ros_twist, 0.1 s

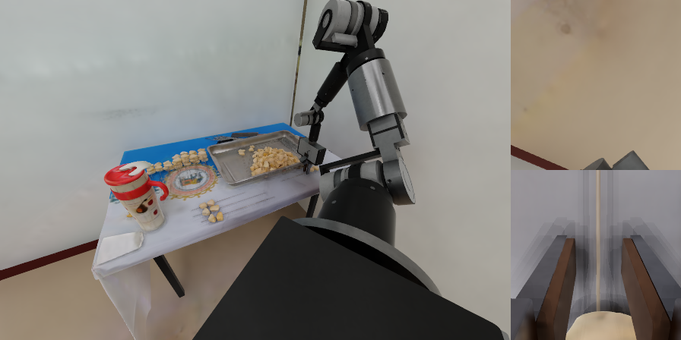R 310 -817 11, 0 0 -100, 88 -48 0, 18. L 415 539 304, -2 -1 -100, -100 0 2, 74. Base. Head -55 36. Camera 105 -46 556, 46 -67 -59, -82 -57 0

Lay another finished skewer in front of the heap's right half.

right_twist: {linear: {x: -0.008, y: 0.006, z: 0.062}, angular: {x: 0.02, y: 0.03, z: -0.01}}
right_gripper: {position: 0.018}
left_twist: {linear: {x: 0.000, y: 0.000, z: 0.000}, angular: {x: 0.00, y: 0.00, z: 0.00}}
left_gripper: {position: 0.074}
cmd_vel: {linear: {x: 0.000, y: 0.000}, angular: {z: 0.01}}
head: {pan: 0.00, tilt: 0.00}
